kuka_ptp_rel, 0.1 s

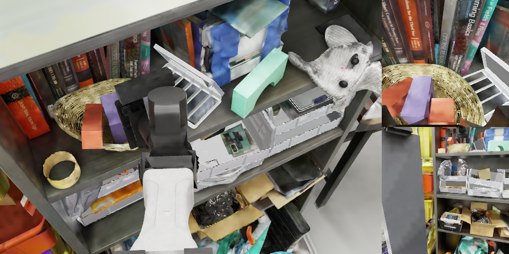R joints 9 124 85 12 -21 -10, 570 141 456, 77 48 -42, 53 -85 0, 48. Camera 146 0 1134, 53 6 -85, 11 -99 0

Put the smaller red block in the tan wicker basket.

PTP_REL {A1 -0.49, A2 -3.14, A3 -4.06, A4 1.76, A5 0.36, A6 0.52}
GRIP(48.4)
